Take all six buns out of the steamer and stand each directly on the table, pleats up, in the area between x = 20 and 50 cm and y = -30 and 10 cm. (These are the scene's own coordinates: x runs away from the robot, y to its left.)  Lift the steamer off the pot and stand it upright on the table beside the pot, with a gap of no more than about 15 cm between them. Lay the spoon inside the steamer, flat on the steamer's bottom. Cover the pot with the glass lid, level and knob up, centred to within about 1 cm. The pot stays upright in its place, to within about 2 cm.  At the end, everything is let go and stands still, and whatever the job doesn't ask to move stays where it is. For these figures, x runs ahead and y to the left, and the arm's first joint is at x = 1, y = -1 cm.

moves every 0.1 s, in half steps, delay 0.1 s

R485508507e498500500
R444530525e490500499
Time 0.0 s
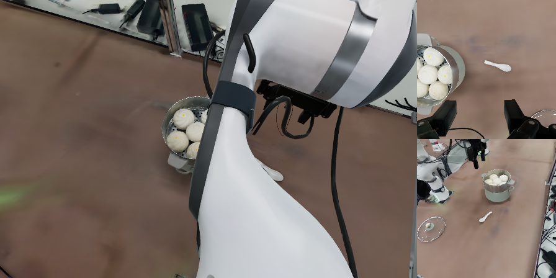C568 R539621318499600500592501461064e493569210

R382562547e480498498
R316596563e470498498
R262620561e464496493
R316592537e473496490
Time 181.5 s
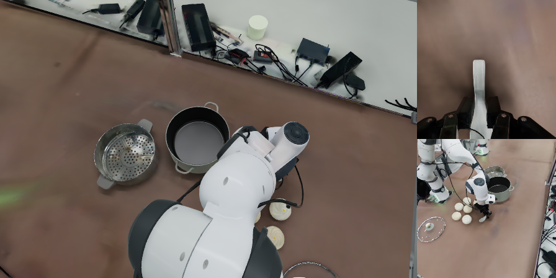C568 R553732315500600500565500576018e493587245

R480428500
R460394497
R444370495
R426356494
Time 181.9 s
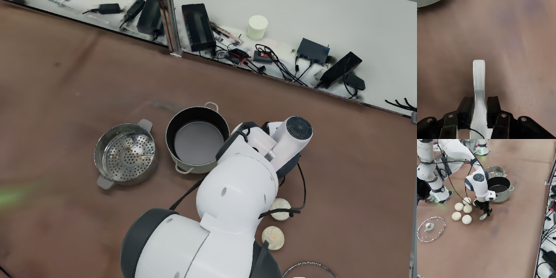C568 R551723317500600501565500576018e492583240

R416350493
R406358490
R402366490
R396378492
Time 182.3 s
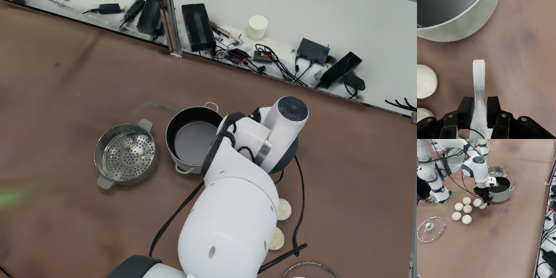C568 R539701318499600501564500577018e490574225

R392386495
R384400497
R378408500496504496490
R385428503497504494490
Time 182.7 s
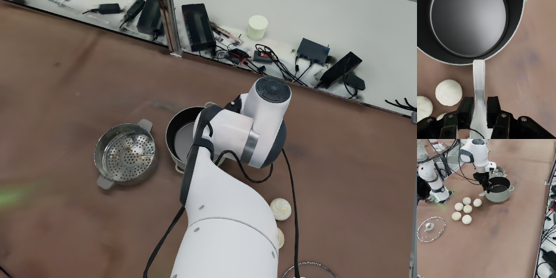C568 R522684319497600501564501577018e490569212

R397444504497504494490
R413456505497504492490
R444470503497504492490
R445474508497504492490
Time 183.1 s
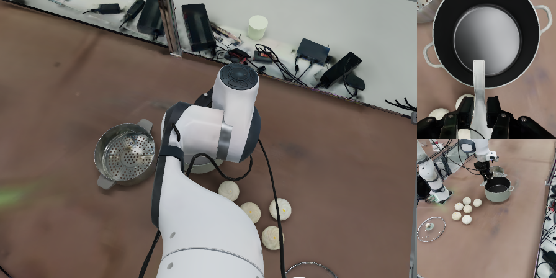C568 R504676319496600500564502577018e490568206

R439476509499504492490
R427474512499504492490
R439476511499504492490
R435480511497504492490
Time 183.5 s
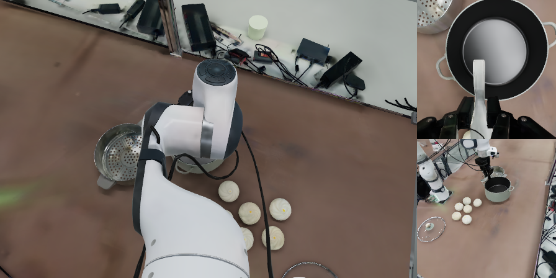C568 R494674320496600501564502577018e489568205

R431484510497504492490
R421486514497504492490
R437490513499504492490
R433496515499506492490
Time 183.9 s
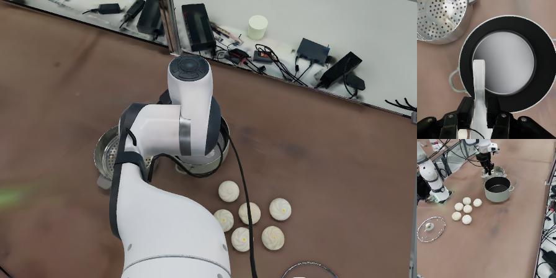C568 R482672321496600500564502577018e488567205

R428502516497506492490
R418506519497506492490
R434508523497506492490
R430516526497506492490
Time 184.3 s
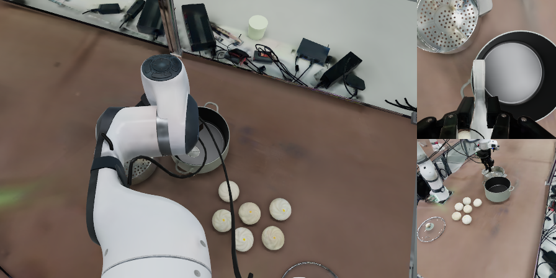C568 R471672320497600501564502577018e486567205

R425524530497506494490
R415530531498506494490
R427528532498506494490
R421534534498506496490
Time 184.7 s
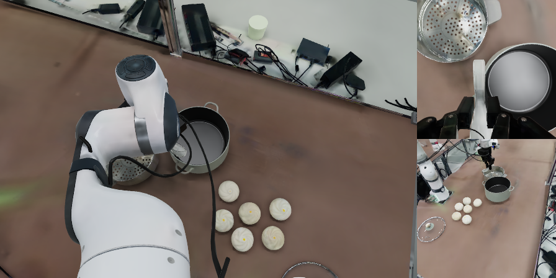C568 R461674321499600500563501577018e483568207

R417540535500506498490
R407546538500508498490
R423540536500508498490
R419546535500508498490
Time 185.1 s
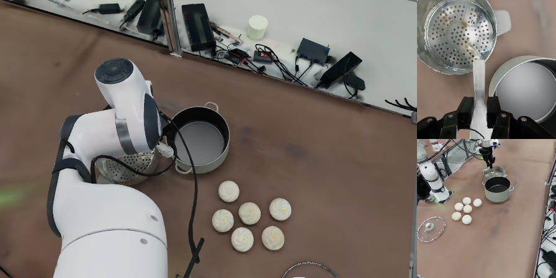C568 R450677322499600500563501578018e479569211

R419552535500506498490
R411558537500506498490
R425550534500506498490
R423558534500506498490
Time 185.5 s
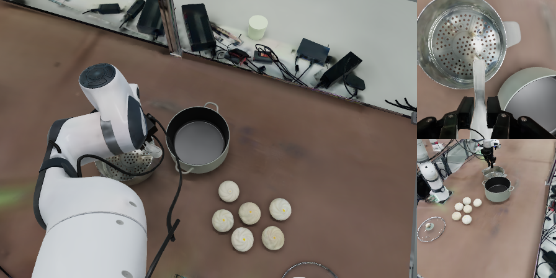C568 R440683323499600500563501578018e475571215

R423564534500508498490
R417572533500508498490
R429562530500508498490
R429570530500506498490
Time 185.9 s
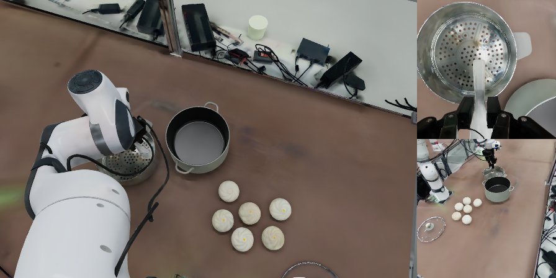C568 R431690324499600500563501577018e470573220

R431576530500506498490
R427586530500506498490
R437574529500506498490
R442584527500506498490
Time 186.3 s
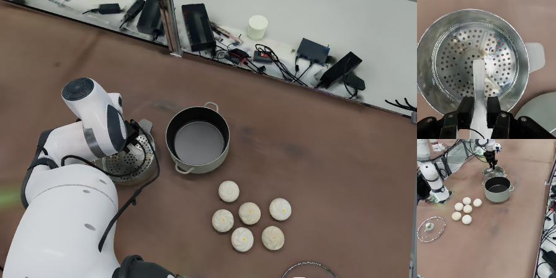C568 R423698325499600499563501578018e464576225

R446590526500506498490
R446600526500508500490
R454586524500508500490
R458590523500506498490
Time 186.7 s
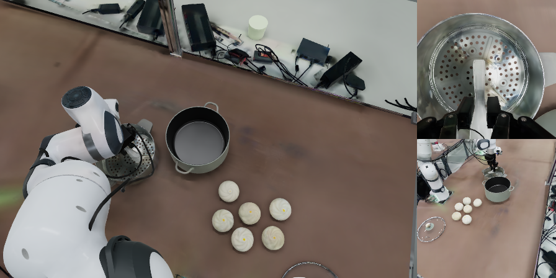C568 R418708326500600499563501577018e459581230

R464586521500506498490
R466584521500506500490
R470572520500506500490
R474566518500506500490
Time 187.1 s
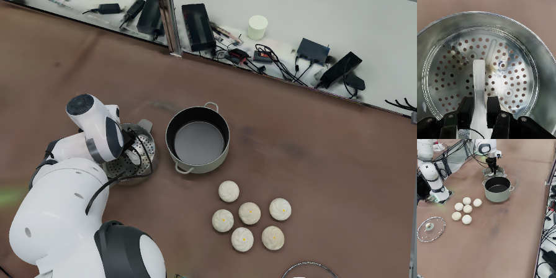C568 R415718327500600499563501577018e455585234

R479558516500506500490
R481554516500506500490
R481548514
R483544515
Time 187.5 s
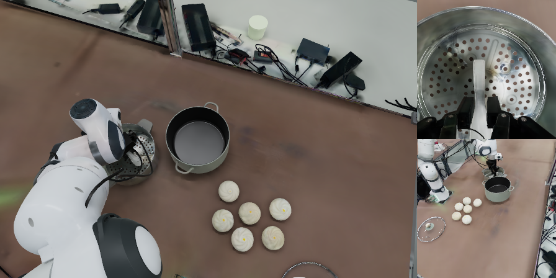C568 R414724327500600499564501577018e453588236

R483544515
R483544515
R483542515
R483540515
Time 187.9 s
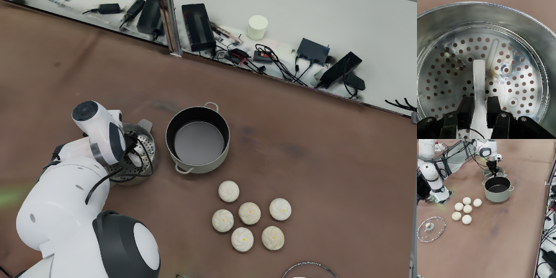C568 R414727327501600499564500577018e452589237

R483536515
R483532515
R483530515502504502521
R483528515502504502521
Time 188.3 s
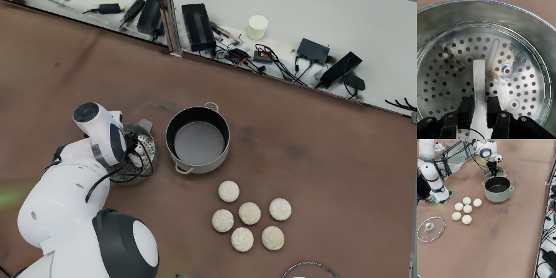C568 R414728327501600499564500577018e452590238

R485526513500504502521
R487526511500504502515
R487526511500504500507
R489524511
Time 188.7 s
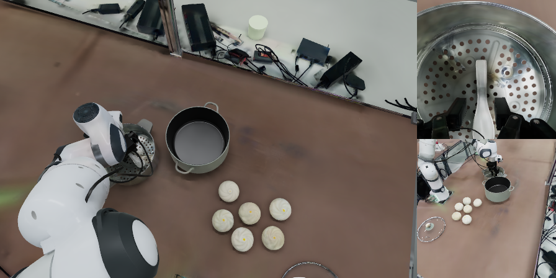C568 R413729327500600500564500577039e451591238

R491520511
R493512507
R498502506
R500496502
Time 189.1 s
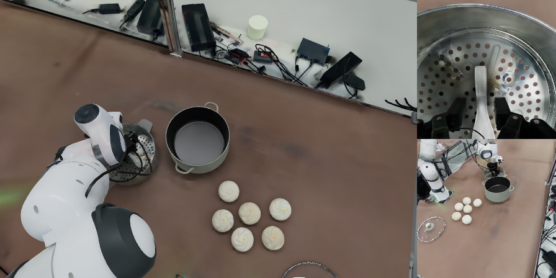C568 R412732329501600500565500576039e450593240

R502492498
R502492496
R502494494
R503494492
